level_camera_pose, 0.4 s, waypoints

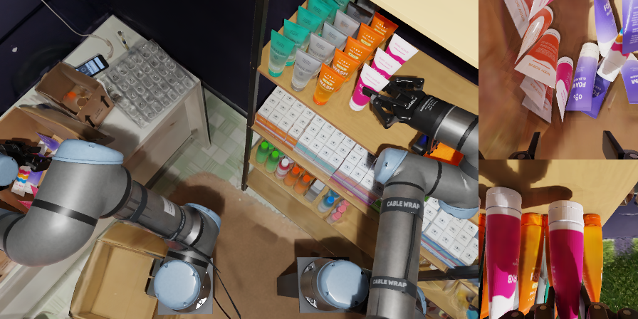R 301 793 423, -69 34 64, -67 1 -74, 25. L -601 1211 404, 33 88 34, -81 8 58, 61. Camera 1463, 1 95 31, 100 -1 0
R575698356431534564433501426025 L350803351533588534419508558061

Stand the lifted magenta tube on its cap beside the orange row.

R576698357431533565432502427000 L351817352534588534419509558061
